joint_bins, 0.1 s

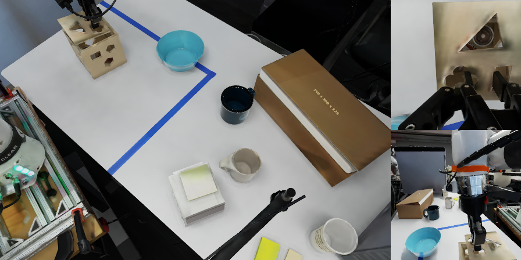R joints 2 3 27 -141 9 142 22, 403 242 190, -9 9 -99, 2 100 9, 32. Camera 219 -544 842, 28 36 -89, 79 -61 0

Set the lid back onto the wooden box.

128 130 128 129 127 128 128 1
